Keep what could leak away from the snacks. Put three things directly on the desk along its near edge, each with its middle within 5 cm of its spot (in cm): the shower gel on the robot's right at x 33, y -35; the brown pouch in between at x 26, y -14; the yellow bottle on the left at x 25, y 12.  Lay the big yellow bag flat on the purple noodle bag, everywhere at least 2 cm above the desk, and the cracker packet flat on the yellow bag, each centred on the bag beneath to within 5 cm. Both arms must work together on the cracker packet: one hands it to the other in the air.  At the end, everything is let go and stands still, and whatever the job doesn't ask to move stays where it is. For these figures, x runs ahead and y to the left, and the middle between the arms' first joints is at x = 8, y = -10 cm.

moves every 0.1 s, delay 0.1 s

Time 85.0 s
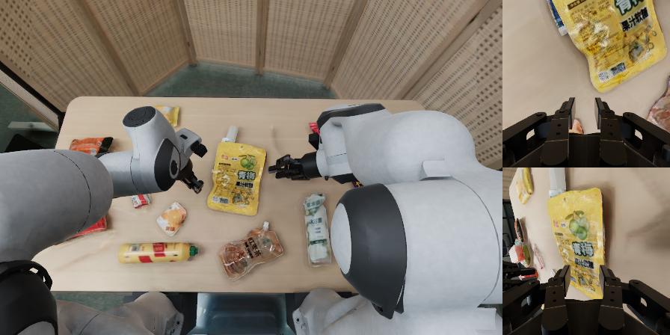C568 R520704329421561508560579487036e548567261 L458703316517598486581479446021e434560241

R510515533507502517500 L533505530500478501494
R506512524505500513500 L530504526500481501492
R502508516503500510500 L527504522500483500492
R500503512502500508500e510515519 L526503520500484500494
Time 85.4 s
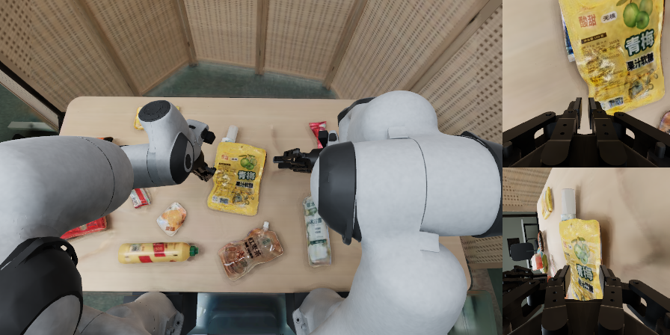C568 R523708338413547514546588491036e546576275 L465705324517598492591482463007e437562246

R501500509502500507500 L525502517500486500500
R502498507501500507500 L523502514500488500500
R503497505501500506500 L520501510500491499500
R503498503500500505500 L519501509499492499490
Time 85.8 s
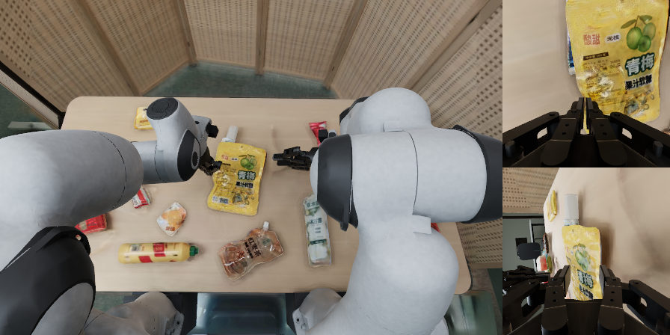C568 R523709341411542515542591493036e547579279 L468705329516599496595483473004e439563249

R502498501500500504500 L518500509499492499496
R501498500500500503500 L519500510499492499500
R500498500 L520500511500491499500
R501497500 L519501509500493499500
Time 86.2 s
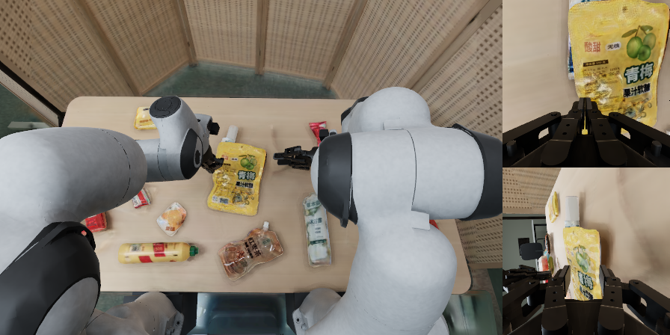C568 R523710342410542515541591493036e548580280 L469705330516599496596483478001e440564250

R501497500 L518501506499494499500
R502498499 L516501503499496499499
L515500503499496499499
L514500502499497499499
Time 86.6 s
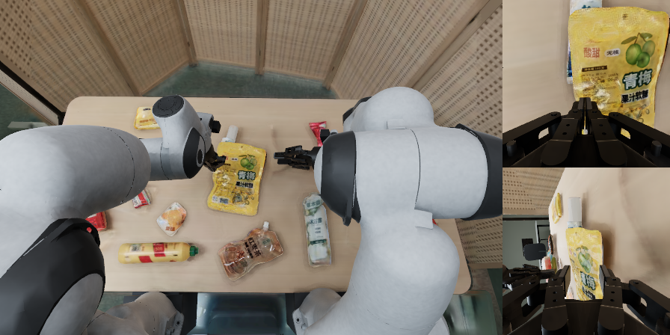C568 R523709342410539516539592493036e549580281 L470706332516599497597484480001e440564251

L514499502499497499499
R499501498 L513500502
L509500501
L504500500
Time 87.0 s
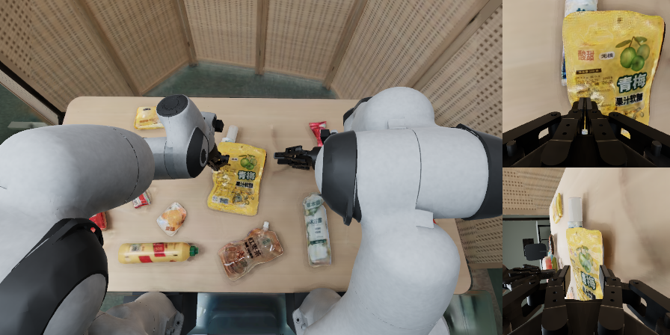C568 R523709342409539516539592493036e549580281 L473706332517599497597483482001e441565252

hold
hold
L498499499
L498499499
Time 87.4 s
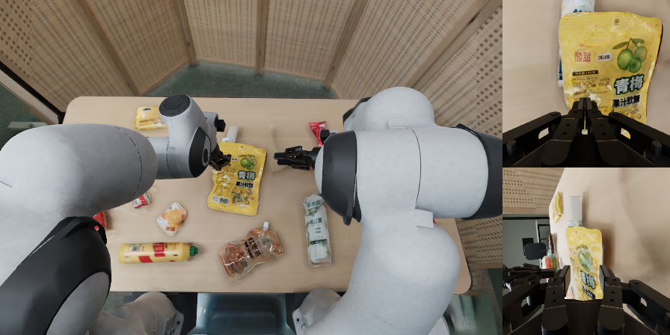C568 R523709341409539515539592493036e549580281 L474706332517598497597483483001e441565252

L498499499
L498499499
L498499499
L498499499
L498499499
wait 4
R499503501 L497510500500499500499
R497506502 L495521500500497500499
R494511503 L493532499500496500499
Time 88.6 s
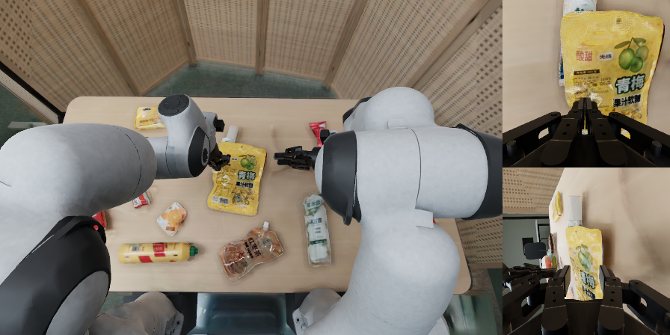C568 R523709342409539515539592493036e549580281 L474706332517598497597482484001e441565253

R491515504 L491541500501496501499
R488518505 L493540500
R486520506500500500500 L496535500
R487519507 L499528500
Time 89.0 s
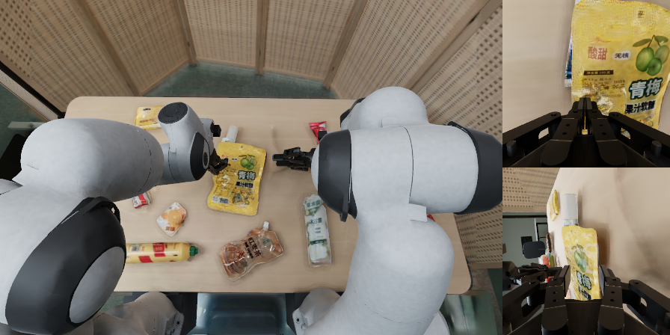C568 R522712342409540514539592493036e548582283 L471715331517598496598482489001e443568258

R488516507 L500523501503501500499
R490512507 L501516502503502500499
R491509506 L501512502503502500499
R489506506 L501510502
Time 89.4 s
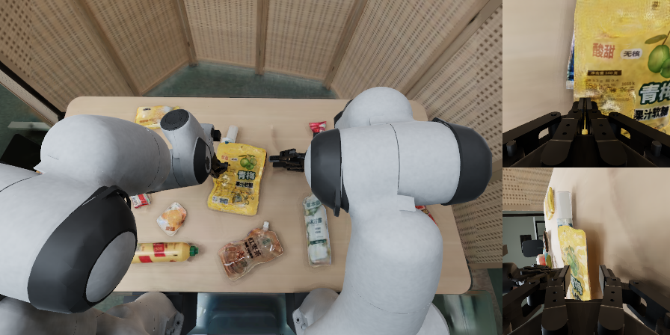C568 R520716342409540513539592493036e547585285 L471719331517598496598482489001e444570262

R487503506 L501510502
R483502507 L501510502
R481502507 L500510502
R478502507501502501500 L500510501
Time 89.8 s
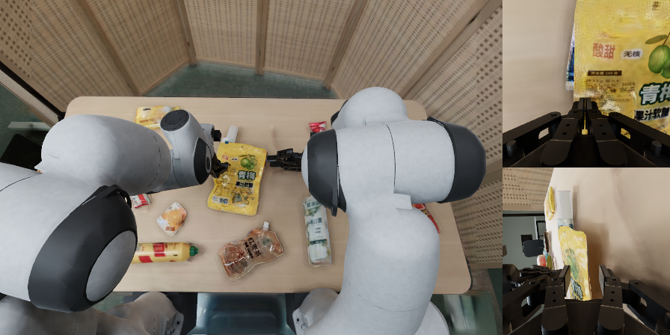C568 R517717343409539513539592494036e546586286 L471720331517598497598482488001e444570262

R477501507501502502500 L499508500
R478500507501502505500 L499507500
R479498507502502507500 L499506499
R482496506502502509500 L499506499
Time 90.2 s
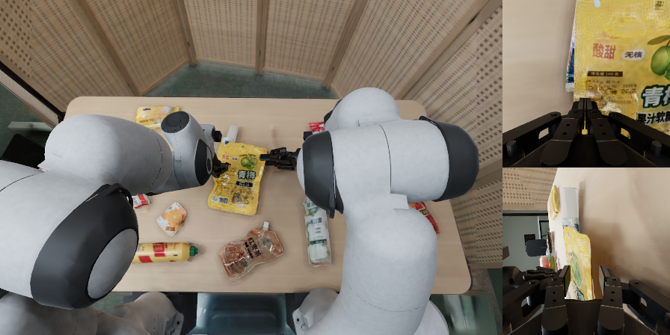C568 R511716344408537513536593494036e544587286 L471720332517598498598482487001e444570263

R485495506502502510500 L499506499
R490496505502502509500 L497496500
R493495506501502507500 L494486502
R494495506501502505500 L483477503
